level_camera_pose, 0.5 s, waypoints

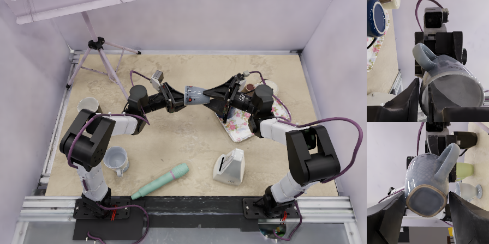R 85 741 493, -90 1 44, 0 100 -2, 56. L 27 771 505, 92 2 40, 1 -100 2, 8. Camera 966, 0 88 47, 100 0 0
R521685373410501544500600498056 L507693376592502540501400502008

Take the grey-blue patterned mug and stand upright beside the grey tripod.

R522686374410501544500600497079 L506692377591502540501400502000
